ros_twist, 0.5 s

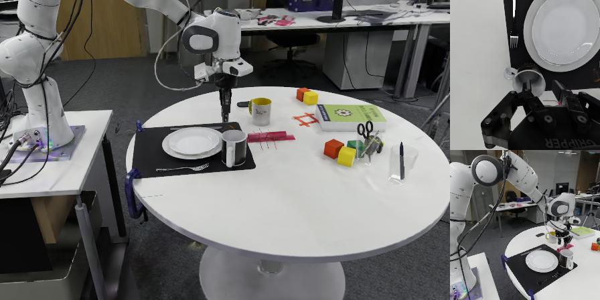R 634 -114 164, -3 -1 -100, 0 100 -1, 44. Camera 549 -1298 734, 6 86 -51, 100 -7 0

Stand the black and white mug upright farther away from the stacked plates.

twist: {linear: {x: 0.018, y: 0.015, z: -0.002}, angular: {x: 0.00, y: -0.03, z: 0.00}}
gripper: {position: 0.044}
